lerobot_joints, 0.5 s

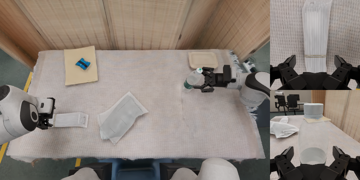R joints 80 -85 -110 -116 -10 121 -150, 522 -333 131, 19 95 -25, 98 -19 0, 85. L joints 6 -7 27 -162 8 155 66, 316 439 104, -1 0 -100, -100 -7 1, 84. Camera 144 -14 873, 39 2 -92, 0 -100 -2
{"right_j1.pos": 80.3, "right_j2.pos": -84.9, "right_j3.pos": -109.6, "right_j4.pos": -116.3, "right_j5.pos": -9.7, "right_j6.pos": 120.6, "right_j7.pos": -149.8, "right_grip.pos": 100, "left_j1.pos": 5.9, "left_j2.pos": -6.7, "left_j3.pos": 26.7, "left_j4.pos": -161.5, "left_j5.pos": 7.7, "left_j6.pos": 155.1, "left_j7.pos": 66.5, "left_grip.pos": 99}

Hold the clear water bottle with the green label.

{"right_j1.pos": 80.3, "right_j2.pos": -84.4, "right_j3.pos": -109.4, "right_j4.pos": -116.6, "right_j5.pos": -9.8, "right_j6.pos": 120.8, "right_j7.pos": -149.2, "right_grip.pos": 48, "left_j1.pos": 4.2, "left_j2.pos": -11.4, "left_j3.pos": 24.5, "left_j4.pos": -162.1, "left_j5.pos": 10.2, "left_j6.pos": 151.4, "left_j7.pos": 65.2, "left_grip.pos": 100}
